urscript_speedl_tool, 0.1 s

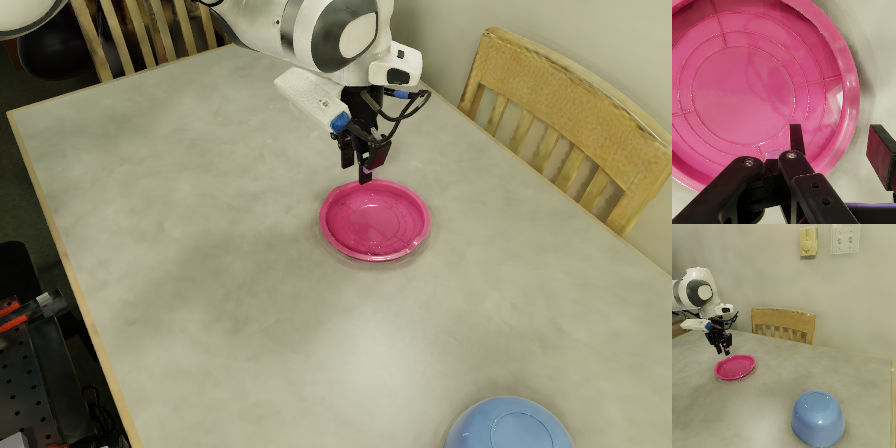R 31 614 689, 1 100 -6, -55 5 83, 43. Camera 677, 0 73 68, 100 0 0

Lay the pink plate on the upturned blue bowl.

speedl(in_tool([-0.003, -0.006, -0.003, 0.03, 0.01, -0.03]), a=5)
rq_move(130)
